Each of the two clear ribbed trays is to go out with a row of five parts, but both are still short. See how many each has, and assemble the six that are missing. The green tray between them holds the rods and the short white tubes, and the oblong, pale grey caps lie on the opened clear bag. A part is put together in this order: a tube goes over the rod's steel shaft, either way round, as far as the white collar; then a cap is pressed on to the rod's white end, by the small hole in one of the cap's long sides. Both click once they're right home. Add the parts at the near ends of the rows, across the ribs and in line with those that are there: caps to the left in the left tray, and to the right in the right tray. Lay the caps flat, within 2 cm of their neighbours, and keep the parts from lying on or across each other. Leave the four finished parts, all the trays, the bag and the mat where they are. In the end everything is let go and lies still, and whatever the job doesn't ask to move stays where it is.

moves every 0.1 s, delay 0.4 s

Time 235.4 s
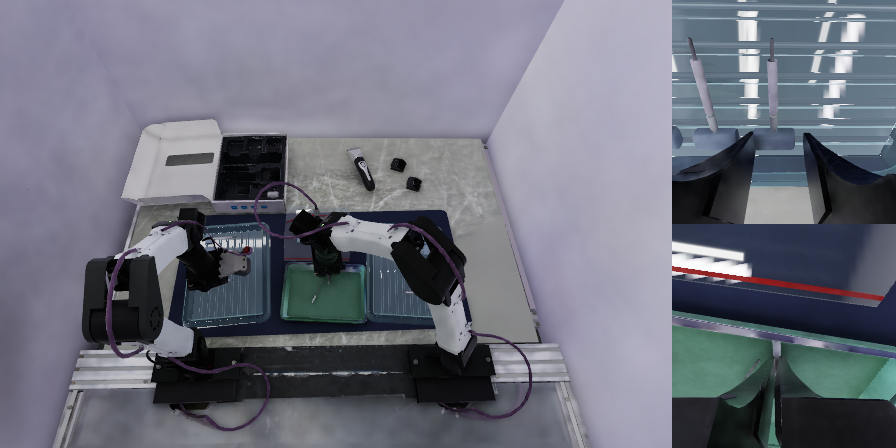C559 R503738353498598519599499515004 L423737347520598501511498401039

R503477499500498500497 L511467502501496501500
R506465502501497501497 L521464499499491502500
R517455515504491505496 L543466492496481505500
R526447530508485509496 L558468487494472507500
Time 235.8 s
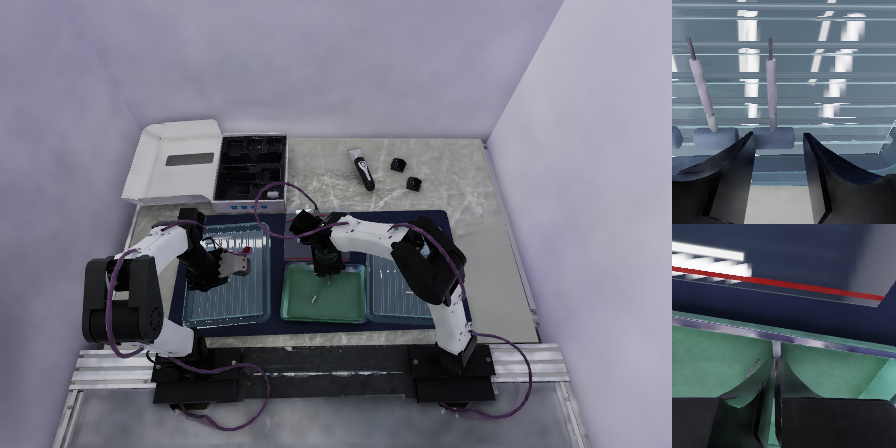C559 R503738353498598519599499515004 L423735347520598501511498401039

R539446548515478512496 L570470484495462508500
R551454557519473512496 L573471484497455508500
R553466559525468509496 L573481485499449506500
R550471562530464506496 L573492486500447505500
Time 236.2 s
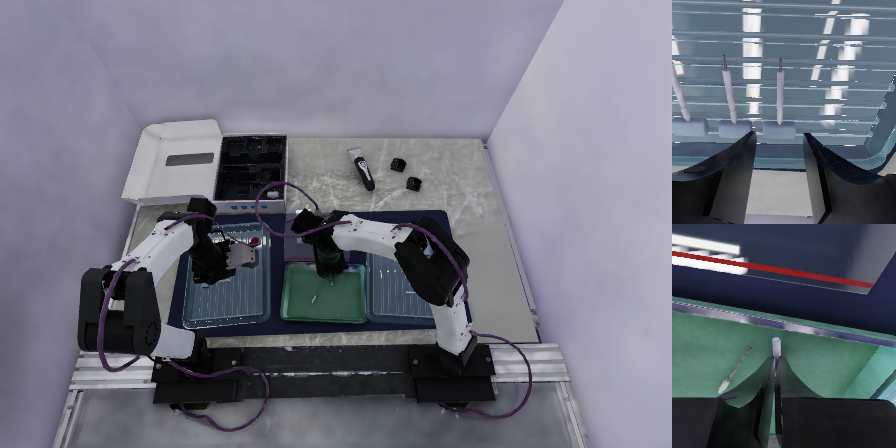C559 R506733355496598518598500519004 L435726348517598502515499401039

R547475565536463502496 L573506488502446503500
R545474569541463499496 L576515491505446501500
R543474572544465494496 L578520497508448497500
R541472573546467491496 L581521501511450493500
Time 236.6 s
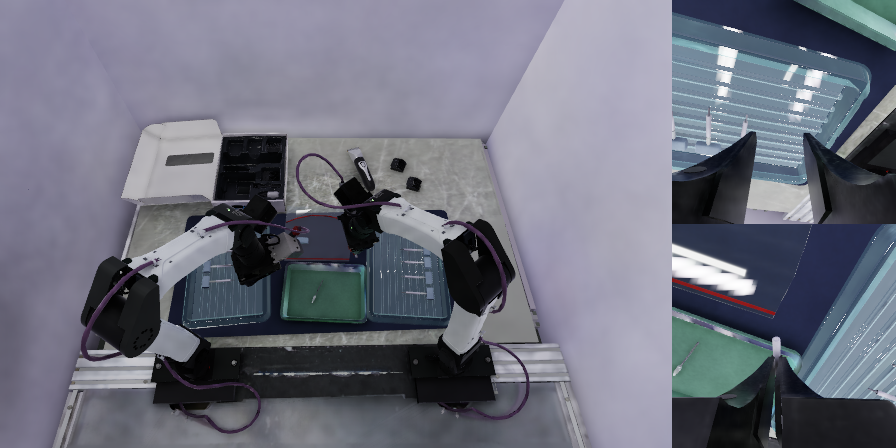C559 R525724370482593530593506537004 L460720343511599504545498411039

R530471563541472490496 L569515506511458492500
R520470553536477491496 L557509510511465491500
R506469538528484494497 L537501512509475493500
R498471527521489497496 L523497513508483494500
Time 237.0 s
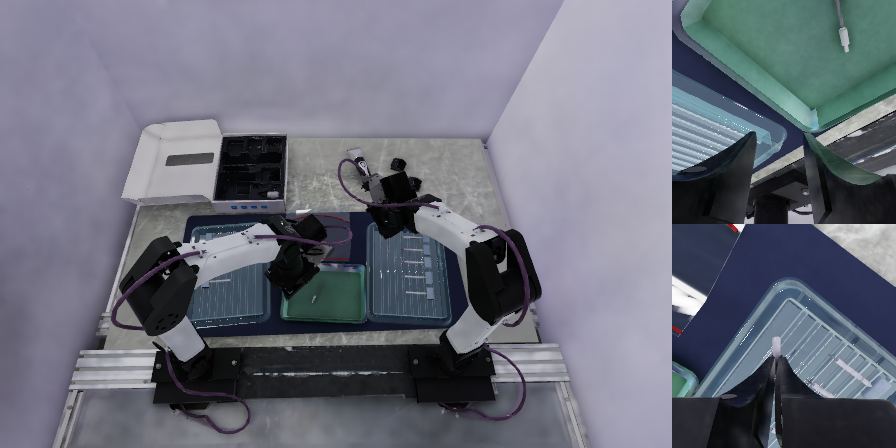C559 R543724387473582550579489560004 L482727337504600507577501436039

R496475518515493499496 L514495512506490496500
R497477513511495500497 L511495510506494497500
R497480510509496501497 L509495509505496498500
R498482508507498501496 L509495509505497498500
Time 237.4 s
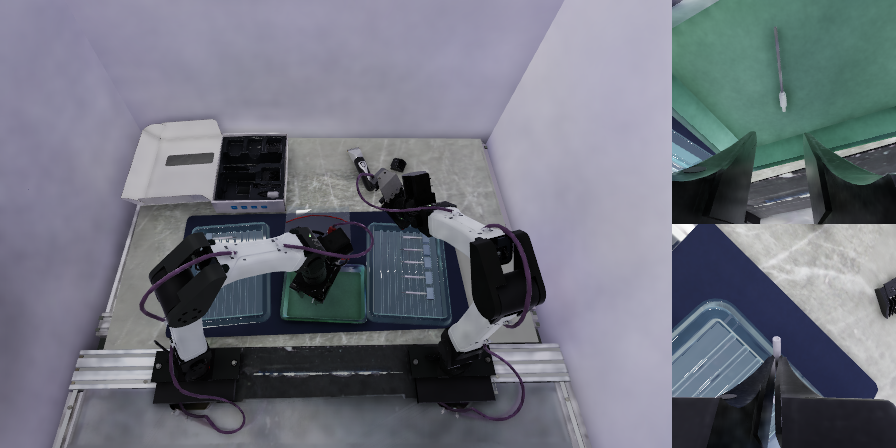C559 R548722397469572562567470568004 L493731337506599513590501457039

R499487506505499501496 L508496508504498498500
R500493503 L506498506503499499500
R501498501 L502500503
hold
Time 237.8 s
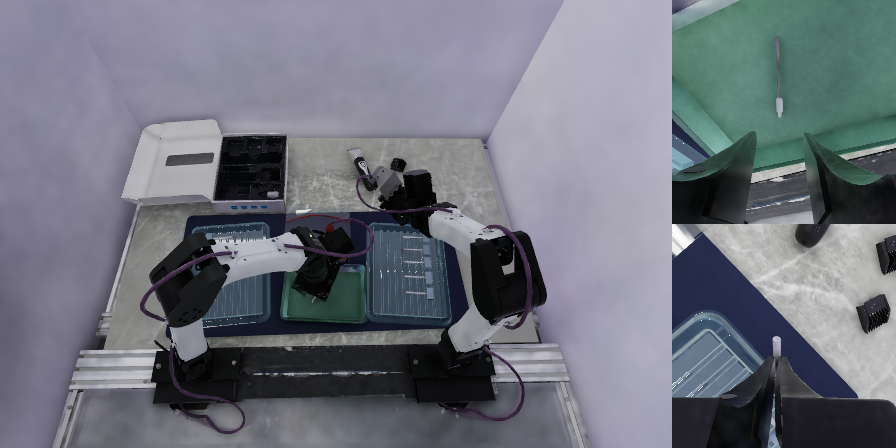C559 R547719399467568566564465568004 L494730338506599516592500461039

hold
hold
hold
L498508498500500500481
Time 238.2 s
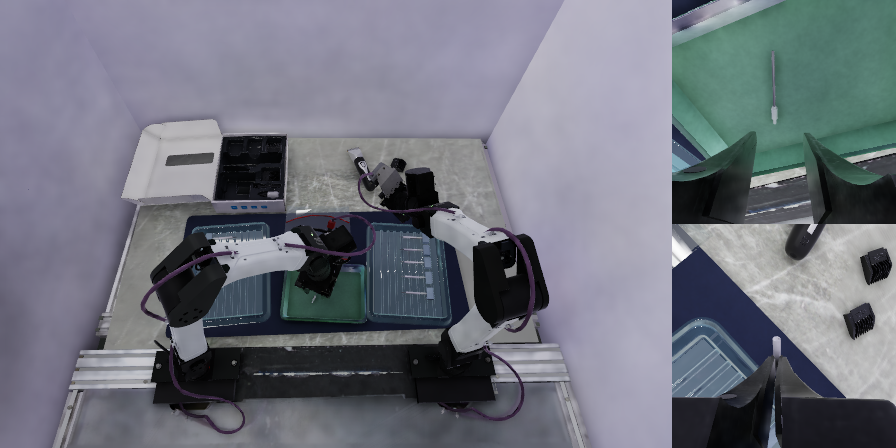C559 R547717400466566567564464568004 L496729340507598519593500462039

L497515497500500500481
L496522497500499500487
L493527496
L493525496
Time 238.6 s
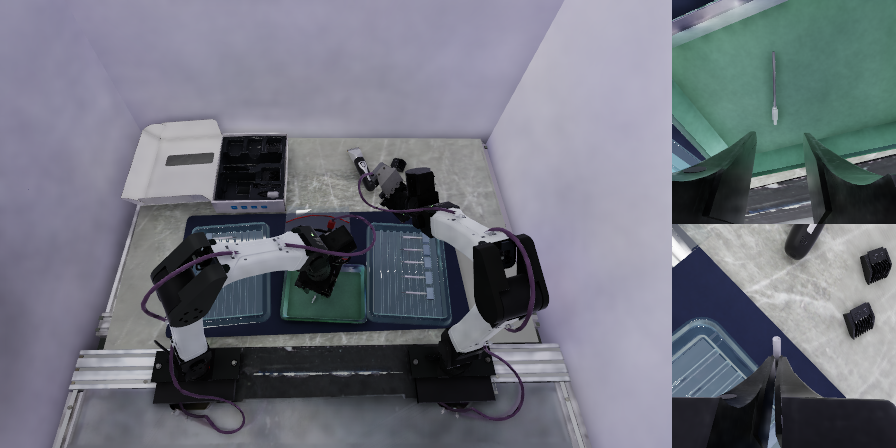C559 R547717400466566567564464568004 L496729340507598519593500462033

L495520498
L496513498
L495509498
L493507496
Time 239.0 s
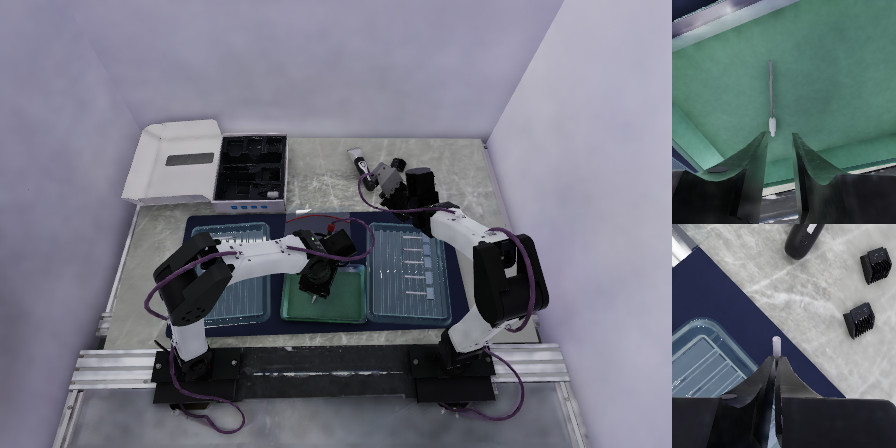C559 R547717400466566567564464568004 L496735340508598519593500462020

L492507496
L491507495
L491507495498500502500
L492506496
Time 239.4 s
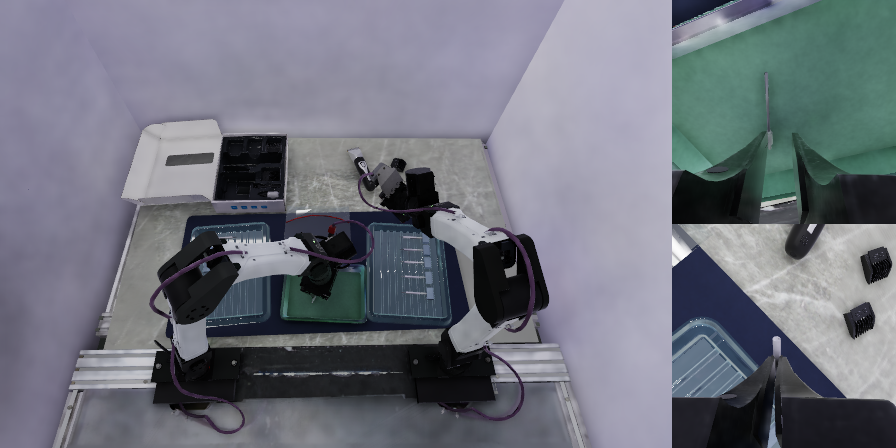C559 R548717400466566567564464568004 L497736340509598520593499462020

L495503498
L498501499
L498501499
L498501498
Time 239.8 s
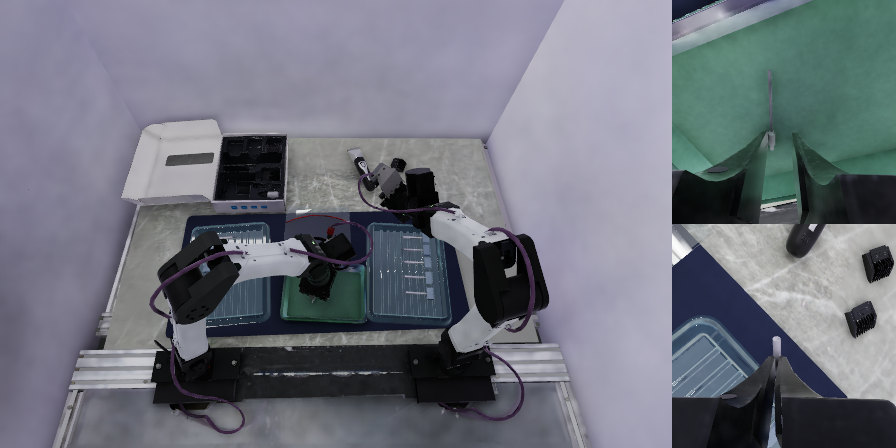C559 R548717400466566567564464568004 L495738339508598519593500463020

L498501498
L499501498
L499501498499500500479
L499501498499500500479
L497501499499500501488
L496501499
L496501498
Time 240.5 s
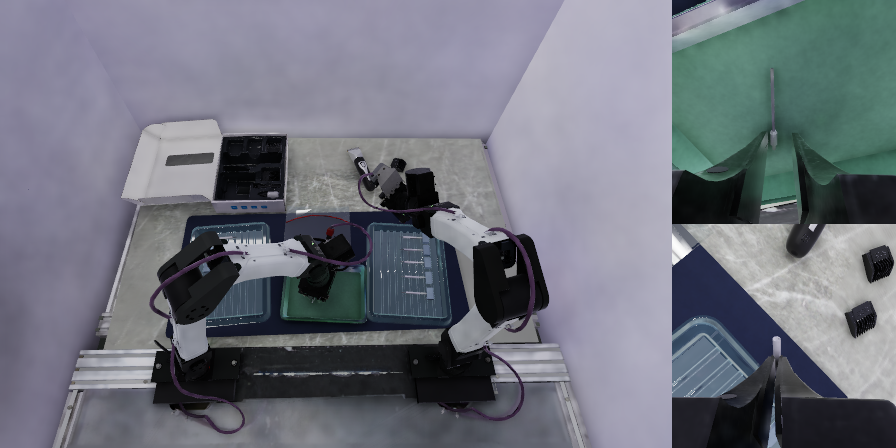C559 R548717400466566567564464568004 L496738339509598519593499463012

L496501498
L496501498
L496501498
L496495498
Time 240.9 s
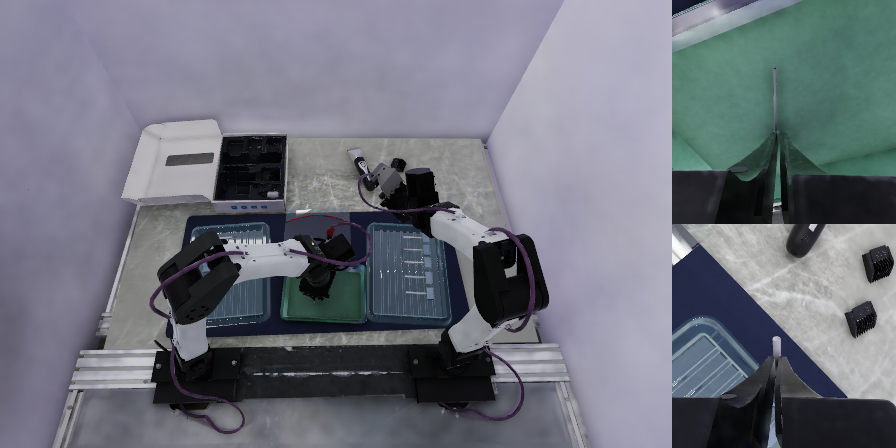C559 R548717400466566567564464568004 L496738339509598519593499463004

L496489498
L494475501500501502497
L492460504500502501497
R490498497504494498496 L482444516501506499497
R481497494508489497496 L477432529503510496497
R458492486519476493496 L467426540504514494497
R438489477529464490496 L460427541504519494497
R422488470539456487496 L463436538503520495497
R416483471546452487496 L469444535503521496497
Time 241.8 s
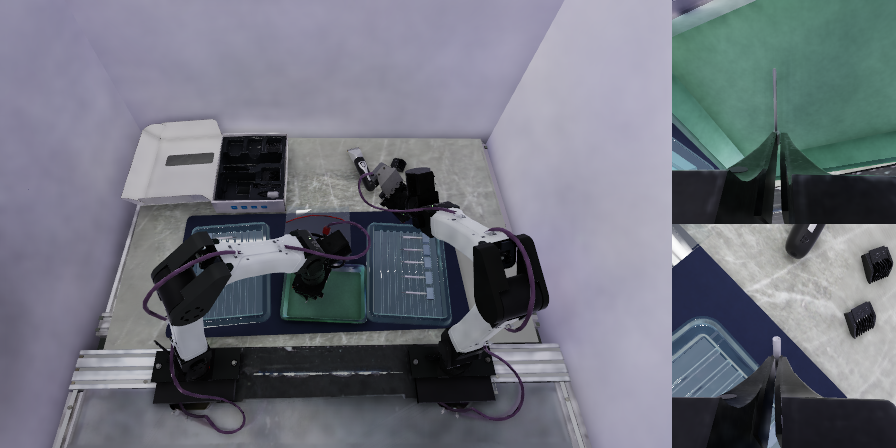C559 R547717400466566567563463568004 L489729341504599516592502461004

R415477474552453489496 L485458525503518497497
R415473475556454491496 L497469518502515496497
R415474475558458493496 L504479509502510496497
R417478471558461495496 L507485506501507496497
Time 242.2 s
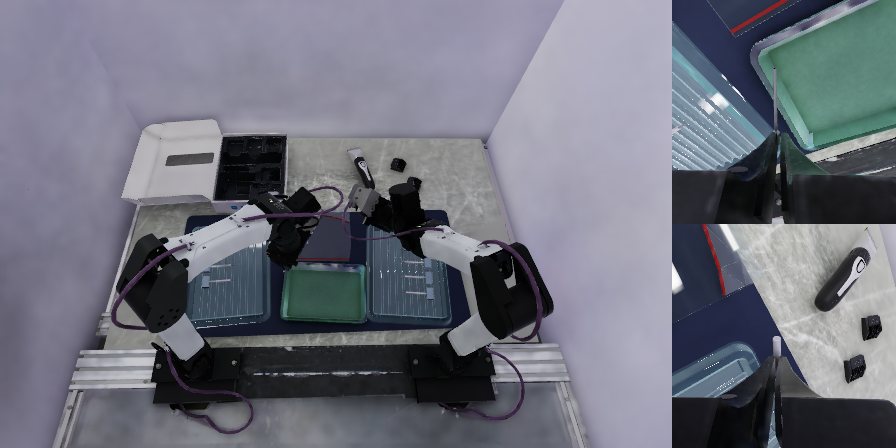C559 R527715391445552566531440573004 L475712354508598518587502451004

R429479468551469498496 L508488506502504496497
R442477466544475500496 L509488507502503496497
R462476472532485502496 L510488508503502495497
R476478478522491503497 L510488508503502495497
